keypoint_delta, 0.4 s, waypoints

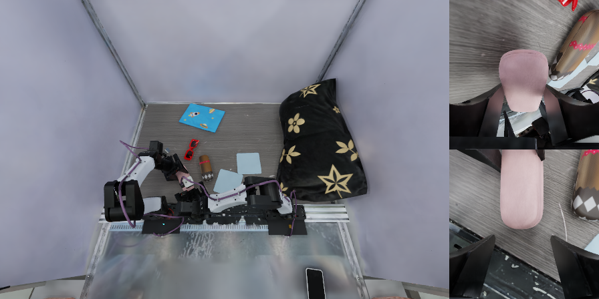R -176 910 262, -40 57 72, 88 1 48, 89. L -242 899 367, 41 89 19, 78 -46 44, 62. Camera 954, -1 87 50, 100 1 0

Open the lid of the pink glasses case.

R490504517502500499492500497 L544504528406559462415492465
